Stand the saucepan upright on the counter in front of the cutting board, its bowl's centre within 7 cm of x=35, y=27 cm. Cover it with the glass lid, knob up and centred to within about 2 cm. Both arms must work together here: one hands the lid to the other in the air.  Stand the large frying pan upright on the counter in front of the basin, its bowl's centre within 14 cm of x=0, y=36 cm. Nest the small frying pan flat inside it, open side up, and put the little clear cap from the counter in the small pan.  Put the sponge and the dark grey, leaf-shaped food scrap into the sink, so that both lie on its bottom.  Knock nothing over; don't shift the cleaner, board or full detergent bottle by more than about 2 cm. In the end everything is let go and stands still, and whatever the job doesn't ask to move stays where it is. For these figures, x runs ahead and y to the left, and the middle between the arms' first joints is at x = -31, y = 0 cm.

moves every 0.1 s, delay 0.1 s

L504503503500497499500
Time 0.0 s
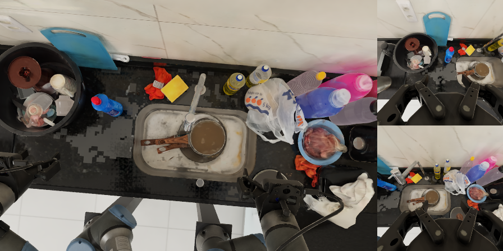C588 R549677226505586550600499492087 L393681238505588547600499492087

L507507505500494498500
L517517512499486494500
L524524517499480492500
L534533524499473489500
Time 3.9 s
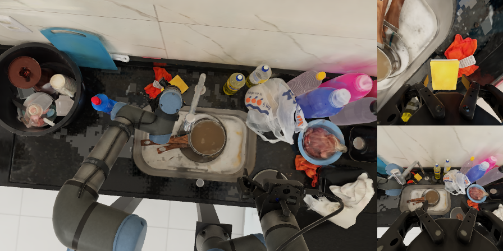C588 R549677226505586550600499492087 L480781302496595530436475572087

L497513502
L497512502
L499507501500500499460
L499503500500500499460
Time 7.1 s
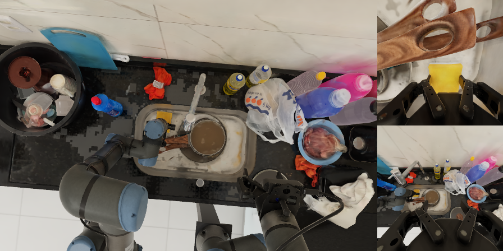C588 R549677226505586550600499492087 L465827265501599510401500514069

L500508500
L500504501
hold
hold
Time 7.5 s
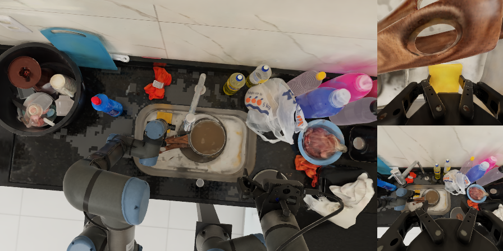C588 R549677226505586550600499492087 L465828265501599510401500514069

L501501500500500500519
L501500500500500500519
L500500500500500500519
L500500500500500500514
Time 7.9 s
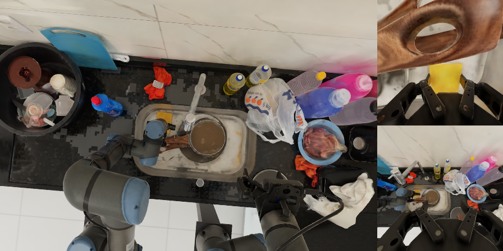C588 R549677226505586550600499492087 L465829265501599510401500513087

L500493500
L500485500
L502471500500504500460
L503462499501508500460
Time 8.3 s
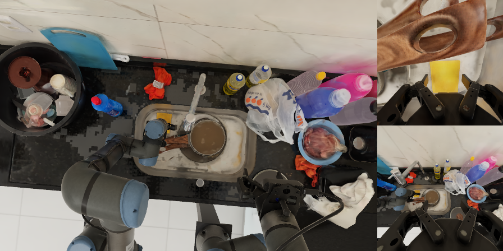C588 R549677226505586550600499492087 L465824265501599510401500514087

L507461498501517501460
L510466497502524502469
L513473496502531503484
L514475496503534503493
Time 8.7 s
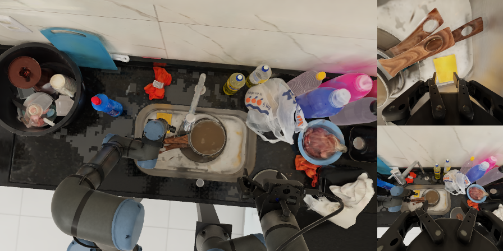C588 R549677226505586550600499492087 L468811264502599512409497541040

L514477495503536503500
L514477496503537503500
L515479495502536503500
L515480494502536503500
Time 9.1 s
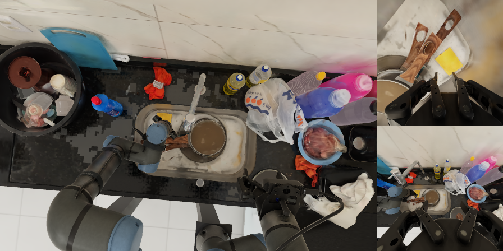C588 R549677226505586550600499492087 L473804262504599513436492577040

L517482492502536503500
L517485490503536503500
L518490486502536503500
L518493484502536502500
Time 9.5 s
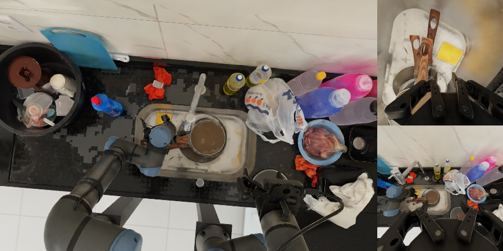C588 R549677226505586550600499492087 L479798259506599514477488597040

L520496482502536502500
L520497481503536503500
L521498480503536503500
L520498480503536503500
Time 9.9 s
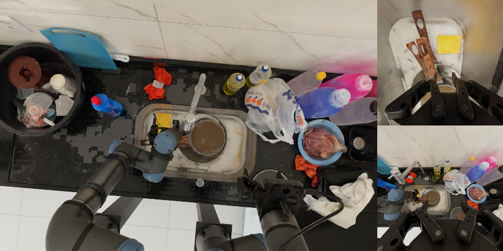C588 R549677226505586550600499492087 L486797252509599513523485596040

L521499480502535503500
L521498479502534503500
L524499476502528502500
L526499473502524501500
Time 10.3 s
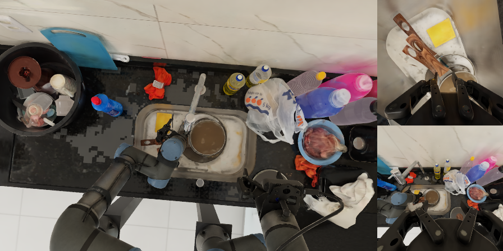C588 R549677226505586550600499492087 L494797244511599511561485578040

L526501472501517501500
L524502473501513501500
L518502479501506501500
L512502485
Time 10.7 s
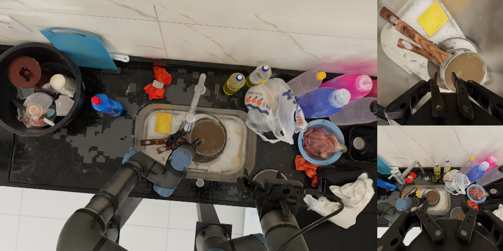C588 R549677226505586550600499492087 L503798235512599511574484566040

L505501493
L502501497
hold
hold
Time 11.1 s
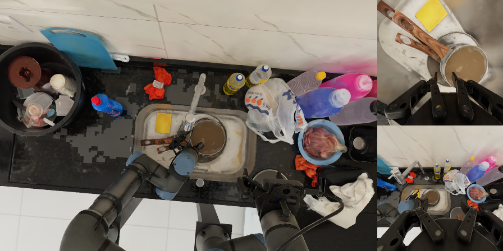C588 R549677226505586550600499492087 L504798233511599511574484566040

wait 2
L501505501
L502510501
L503519502
L504524503
L503524503
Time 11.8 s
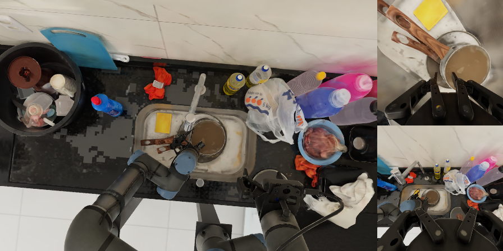C588 R549677226505586550600499492087 L505802234511599511574484566040

L503520502
L502515501
L502514502
L501511502
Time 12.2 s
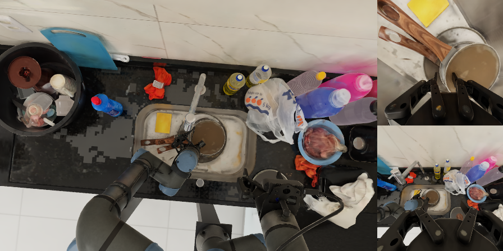C588 R549677226505586550600499492087 L506810235511599511574484566040

L501510501
L500506500500500500461
L500503500500500500461
L500500500500500500461
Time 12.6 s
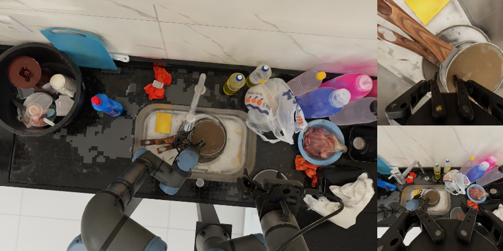C588 R549677226505586550600499492087 L506813235511599511574484566031

L500500500499500500477
L500500500499500500493
hold
hold
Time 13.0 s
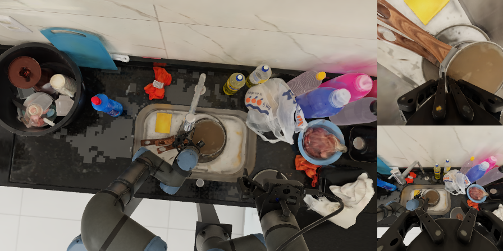C588 R549677226505586550600499492087 L506813235511599510574485566004

hold
L499490500
L499480500
L499461501
L499450501
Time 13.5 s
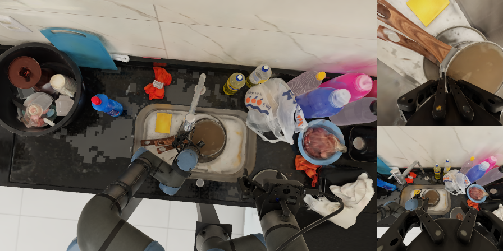C588 R549677226505586550600499492087 L506807234511599510574485566004

L498437501
L497433501
L497429502
L497429502
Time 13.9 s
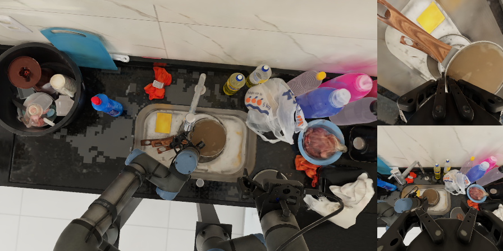C588 R549677226505586550600499492087 L505784234511599509574485566004

L498438502
L498447502
L499465501
L499475501
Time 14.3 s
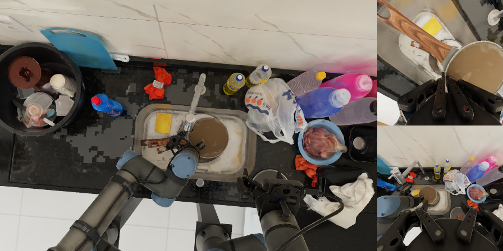C588 R549677226505586550600499492087 L504764235511599510574485566004

L500489501
L500494502
L501498501
L501498501
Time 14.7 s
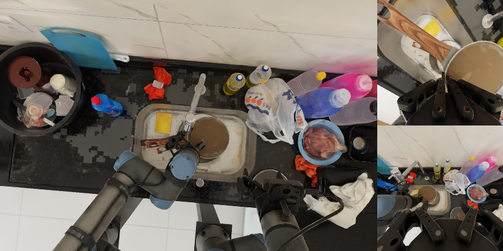C588 R549677226505586550600499492087 L504762235511599510574485566004

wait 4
R503505498499500500469 L494499503501498500496
R505509496497499500469 L488498506501497500496
R512523490494498500470 L471496516500491500496
R517533486491497500487 L461494522500486500496
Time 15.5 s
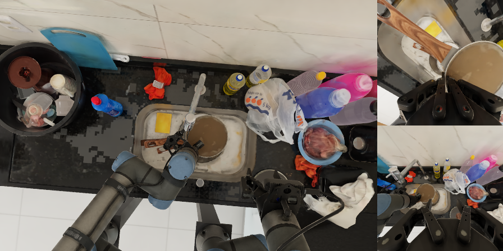C588 R551679225504588548600499493056 L500761237511599511571484568004

R524545480488496499500 L452493530500479500496
R526548479487495499500 L454494533500476500496
R528552477486495499500 L459495538500471500496
R528552478486495500500 L466496538500469500496
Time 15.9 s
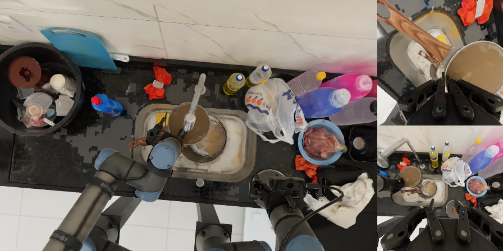C588 R560696217503594534600497499057 L484758249508599514548484586004

R528552477486495500500 L475497539500466500496
R527551477486495500500 L479499539499465500496
R527551477486496500500 L483499540499464500496
R527551477486496500500 L482500540500464500496
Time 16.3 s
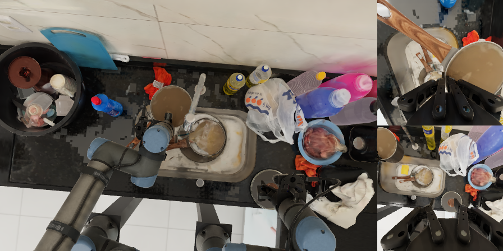C588 R569712210502598519600497505057 L477757262502599516513484598004

R528552477486495499500 L482500540500464500496
R528551477486495499500 L482500540500464501496
R528551478487495499500 L483499540499464501496
R526550479487496500500 L483500540500464500496
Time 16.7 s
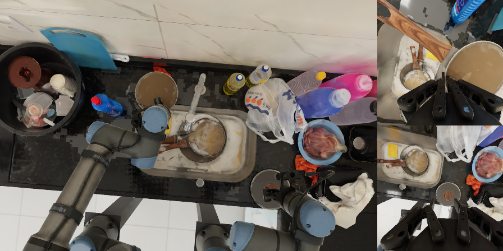C588 R580733201502600500599498512057 L470756278494599515463484591004

R522550482490496500500 L484501538500463500496
R518549485491497500500 L485503537500463500496
R513546489494498500500 L487504533499464500496
R509543493495499500500 L488506531499464500496
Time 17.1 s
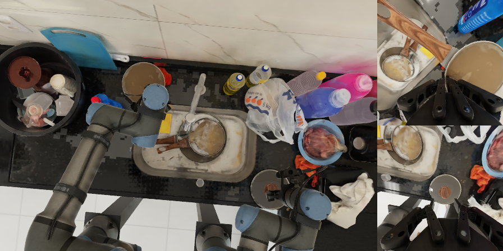C588 R587751195502599488599500516057 L465756292489599511426484565004

R504532496 L491507528499464500496
R502522498 L493509527500464501496
R500510499 L494510525500464501496
R500504500 L495511524500464501496
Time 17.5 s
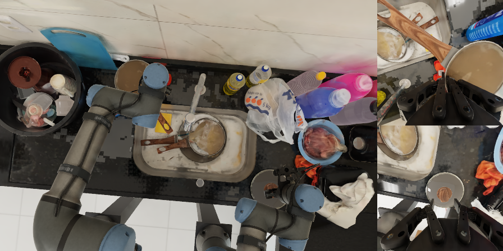C588 R588760194502599486599500517057 L463758302485599504405484526004

R500501500 L494511523500465500496
L493511522500467500496
L487510520499473499496
L483509519499478499496
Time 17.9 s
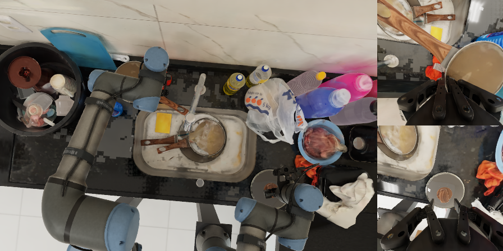C588 R588760194502599486599500517057 L460761310485599498402484485004

L476508515499487498496
L474507513500492498496
L477506508500497498496
L483505506
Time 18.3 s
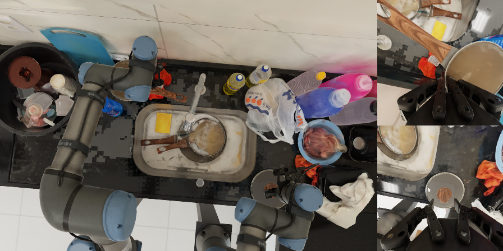C588 R588760194502599486599500517057 L452763315488599496405487472004

L491504502
L495503501
L499502500
L499502500
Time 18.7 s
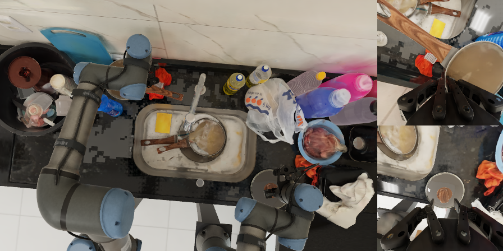C588 R588760194502599486599500517057 L450764316488599496405487472004

hold
hold
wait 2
R499500502497499499500 L496503500
R498501504495498498500 L493506500
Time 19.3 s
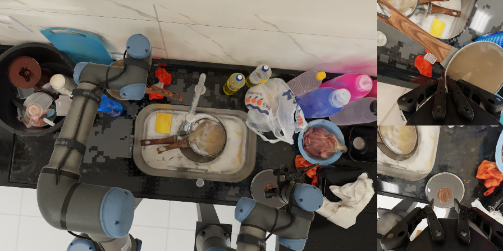C588 R588760194502599486599500517057 L450764316488599496405487472004

R496503510488495497500 L489509500
R495506513483492496500 L489510500499500500496
R496515510481491496500 L490511500
R499523503482492496500 L493511500
